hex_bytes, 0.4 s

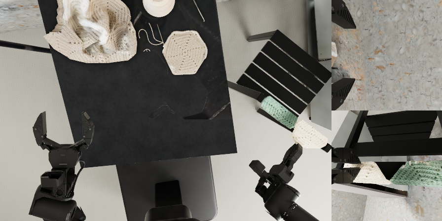R 598 1136 -388, 64 46 62, 27 -89 38, 9. L -269 796 -144, 1 1 100, 100 3 -1, 108. Camera 1194, 3 98 -19, 100 -3 0

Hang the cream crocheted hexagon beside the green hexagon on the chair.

80F7B385D81A7FF803FFF800800800800800800000
